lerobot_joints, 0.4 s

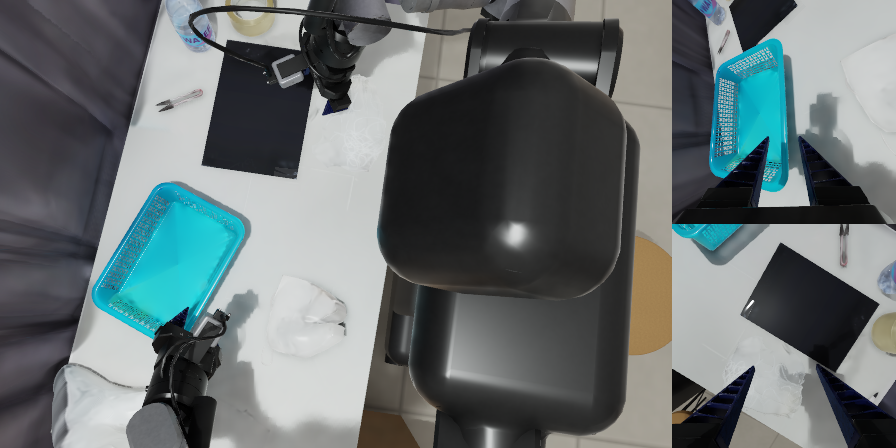R joints 9 -51 -9 -131 -56 87 -98, 270 -326 122, 29 18 -94, 52 -85 0, 89. L joints -78 60 -106 -78 -18 -28 49, 429 129 81, 12 -64 -76, -84 34 -42, 45. Camera 173 74 1059, 2 -16 -99, -99 -14 0
{"right_j1.pos": 8.6, "right_j2.pos": -51.3, "right_j3.pos": -8.7, "right_j4.pos": -130.7, "right_j5.pos": -56.2, "right_j6.pos": 86.9, "right_j7.pos": -98.0, "right_grip.pos": 87, "left_j1.pos": -77.8, "left_j2.pos": 59.6, "left_j3.pos": -106.3, "left_j4.pos": -77.6, "left_j5.pos": -17.5, "left_j6.pos": -27.6, "left_j7.pos": 48.5, "left_grip.pos": 44}

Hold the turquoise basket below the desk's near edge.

{"right_j1.pos": 8.6, "right_j2.pos": -51.3, "right_j3.pos": -8.7, "right_j4.pos": -130.7, "right_j5.pos": -56.2, "right_j6.pos": 86.9, "right_j7.pos": -98.0, "right_grip.pos": 86, "left_j1.pos": -72.5, "left_j2.pos": 49.8, "left_j3.pos": -102.2, "left_j4.pos": -67.7, "left_j5.pos": -20.6, "left_j6.pos": -26.9, "left_j7.pos": 46.8, "left_grip.pos": 34}
